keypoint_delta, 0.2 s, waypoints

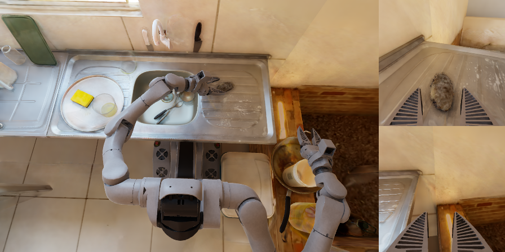R 567 940 312, 15 47 87, 99 0 -17, 53. L 180 1016 601, 80 53 27, 32 0 -95, 83. Camera 1402, 0 94 34, 100 0 0

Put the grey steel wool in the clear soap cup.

R500500500495500501504500499 L514512504502499495499499504
